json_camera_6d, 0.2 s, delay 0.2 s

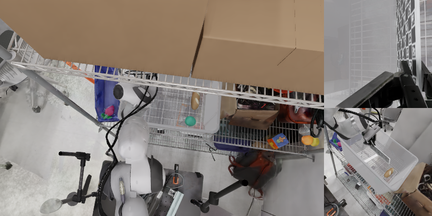R -46 -135 1257, 45 -18 87, -12 96 26, 14. Camera 1328, 0 -29 -96
{"arm": {"position": [-0.046, -0.135, 1.257], "rotation": [0.885, 0.217, -0.412, -0.115, 0.959, 0.257], "gripper": 0.014}}

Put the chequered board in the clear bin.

{"arm": {"position": [-0.047, -0.130, 1.269], "rotation": [0.948, 0.170, -0.269, -0.115, 0.971, 0.207], "gripper": 0.064}}
